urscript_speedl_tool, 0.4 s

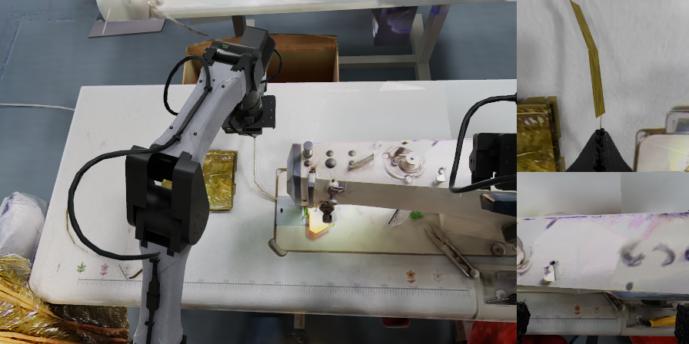R 284 550 260, 3 89 45, 100 1 -7, 94. L -81 782 461, 2 100 8, 100 -2 -4, 2. Camera 864, -8 90 43, 100 9 0

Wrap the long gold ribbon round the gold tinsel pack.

speedl(in_tool([0.000, 0.000, 0.000, 0.00, 0.00, 0.00]), a=5) # right
rq_move(0) # right
speedl(in_tool([-0.082, -0.134, -0.137, 0.00, 0.19, 0.00]), a=5) # left
rq_move(254) # left
